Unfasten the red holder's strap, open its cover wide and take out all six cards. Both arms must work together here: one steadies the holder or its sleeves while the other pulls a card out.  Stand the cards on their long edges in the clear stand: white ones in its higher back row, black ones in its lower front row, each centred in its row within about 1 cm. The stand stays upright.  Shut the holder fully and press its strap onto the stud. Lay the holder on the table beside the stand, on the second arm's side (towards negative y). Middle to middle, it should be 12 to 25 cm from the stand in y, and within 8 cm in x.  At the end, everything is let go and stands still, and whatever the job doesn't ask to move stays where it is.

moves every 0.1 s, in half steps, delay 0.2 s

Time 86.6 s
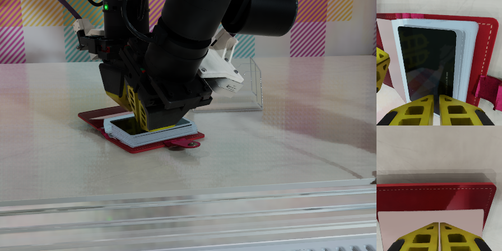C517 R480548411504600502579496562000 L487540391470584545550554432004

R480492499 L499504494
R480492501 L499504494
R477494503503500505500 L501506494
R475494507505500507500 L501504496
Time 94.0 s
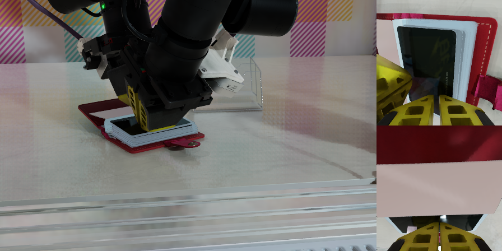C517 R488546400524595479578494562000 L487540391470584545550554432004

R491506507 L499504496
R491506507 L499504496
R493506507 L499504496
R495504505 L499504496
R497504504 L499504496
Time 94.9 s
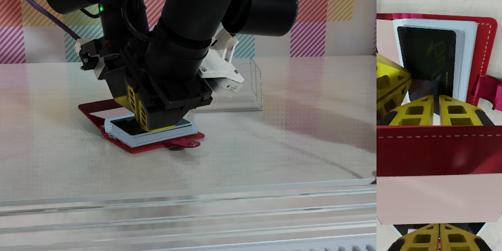C517 R486546401522596480578496562000 L487540391470584545550554432004

L499504496
L499504496
L499504496
L499504496
L499504496
L499504496
R499502504500500500500 L499504496
R495502507502500502500 L499504496
R492502511 L499504496
R488502514 L499504496
R486502516 L499504496
R485506518 L499504496
R494518515 L499504496
R500528512495502491500 L499504496
R505534511495502489500 L499504496
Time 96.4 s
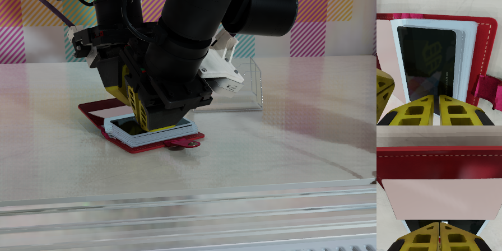C517 R482544403516597483578498563000 L487540391470584545550554432004

R507534509495502489500 L499504496
R509528507495500489500 L499504496
R511524506495500491500 L499504496
R512522504495500491500 L499504496
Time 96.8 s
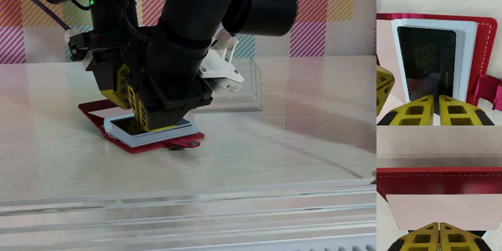C517 R480546404516597483578498563000 L487540391470584545550554432004

R514522504495502491500 L499506496
R514522502495502489500 L499504496
R514522502495502489500 L499504496
R512520502497502492500 L499504496
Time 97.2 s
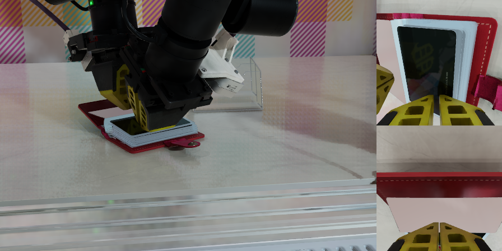C517 R481546405517597482578498563000 L487540391470584545550554432004

R510520501497500494500 L499504496
R510518501497500494500 L499504496
R510518501499500494500 L499504496
R506518503 L499504496
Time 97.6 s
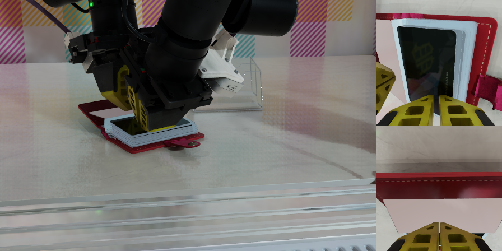C517 R481546405518597481578498563000 L487540391470584545550554432004

R506518503 L499504496
R506518503 L499504496
R504498503501500496530 L499504496
R500484502501500496530 L499504496
R500478500501500496519 L499504496
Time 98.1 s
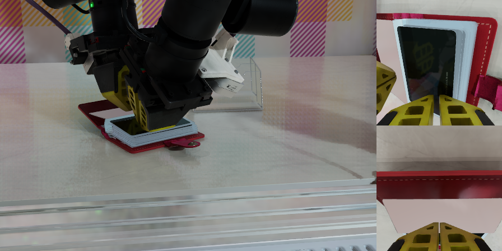C517 R481546404518596481578498563010 L487540391470584545550554432004

R503472506506500499540 L499504496
R511466508508500501540 L499504496
R513464508510500501522 L499504496
R509460509513500506525 L498504498
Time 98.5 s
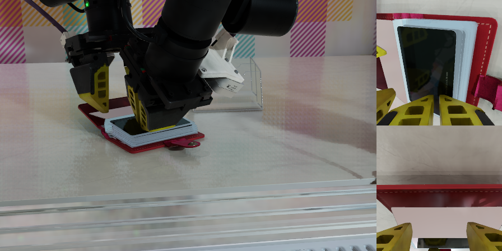C517 R479546406517597482578498563068 L487540391470584545550554432004

R500456514519500511524 L496504499
R487452518522500517512 L494504501
R477454517522500519500 L494504503
R475454517520500519500 L491504507
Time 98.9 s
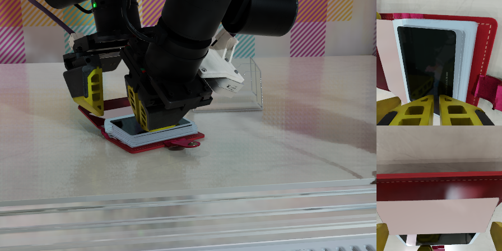C517 R483546406520596483578495562092 L487540391470584545550554432004

R476454515518500517500 L489504509
R476454513516500516500 L488504510
R476454513516500516500 L488502510
R476454513516500516500 L488502510
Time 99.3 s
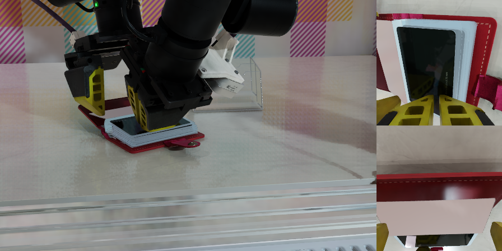C517 R483546407519597484578495563092 L487540391470584545549554431004

R479454509514500516500 L488502510
R485458506510502514500 L488502510
R490472503505502509500 L488502510
R494490497 L488504510
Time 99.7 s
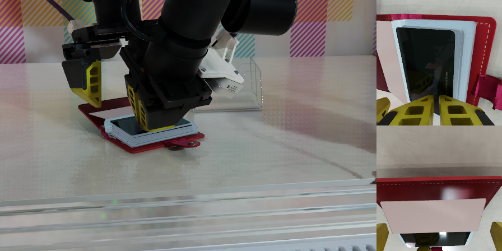C517 R481541409514599491578495562092 L487540391470585544549553431004

R499506496 L488502510
R499508496 L488502510
R499508496 L488502510
R499508496 L488502510
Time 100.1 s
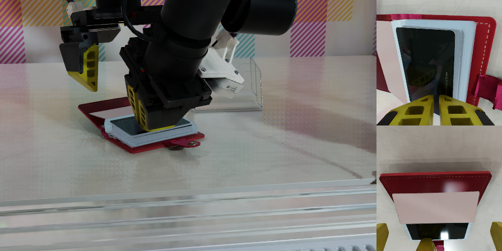C517 R480539410512599492579496562092 L487540391470585544549553431004

R499508496 L488502510
R499508496 L488502510
R499508496 L488502510
R498508498 L488502510
R500506498 L488502510
R500506498 L488502510
R500506498 L488502510
R500506498 L488502510
R500506498 L489502509
R500506500 L488502510
R500506500 L488502510
R500504500 L488502510
L488502510
L488502510
L488502510
L488502510
